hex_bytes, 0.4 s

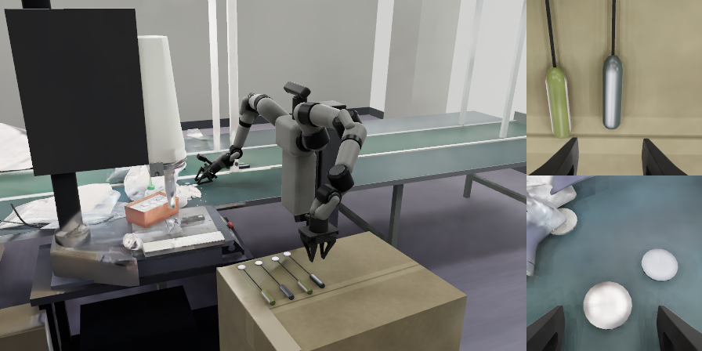R -336 845 2230, -77 57 -28, -35 -1 94, 54. L 159 693 1201, 0 100 0, 90 0 43, 37. Base. Camera 867, 0 34 94, 100 0 0

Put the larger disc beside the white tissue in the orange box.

8367F885C80281D7F9643800800800800800800924800800800
